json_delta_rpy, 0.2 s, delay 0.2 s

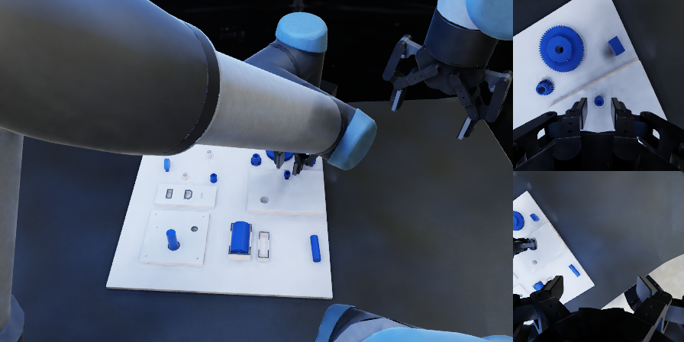R 326 -252 309, 0 -1 -100, -67 -74 1, 85. L 482 -104 65, 0 -1 -100, -60 -80 0, 29. Camera -101 42 717, 65 -9 -75, -12 -99 2

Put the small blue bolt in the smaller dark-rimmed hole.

{}
